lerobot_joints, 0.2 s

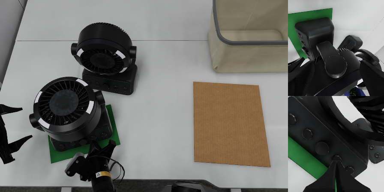R joints 84 139 -85 90 -54 -87, 228 182 53, 84 32 -45, 54 -62 57, 0. L joints 51 70 -41 -48 69 -35, 242 360 198, 56 -37 -74, 82 34 46, 75. Camera 0 3 854, 45 2 -89, 2 -100 -2
{"right_j1.pos": 84.3, "right_j2.pos": 139.0, "right_j3.pos": -85.1, "right_j4.pos": 89.7, "right_j5.pos": -53.8, "right_j6.pos": -87.0, "right_grip.pos": 0, "left_j1.pos": 51.4, "left_j2.pos": 69.7, "left_j3.pos": -40.7, "left_j4.pos": -47.7, "left_j5.pos": 68.8, "left_j6.pos": -35.2, "left_grip.pos": 75}

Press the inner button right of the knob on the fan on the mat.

{"right_j1.pos": 83.9, "right_j2.pos": 139.8, "right_j3.pos": -86.3, "right_j4.pos": 90.0, "right_j5.pos": -53.9, "right_j6.pos": -87.4, "right_grip.pos": 0, "left_j1.pos": 49.5, "left_j2.pos": 71.9, "left_j3.pos": -41.1, "left_j4.pos": -48.4, "left_j5.pos": 68.6, "left_j6.pos": -35.9, "left_grip.pos": 58}
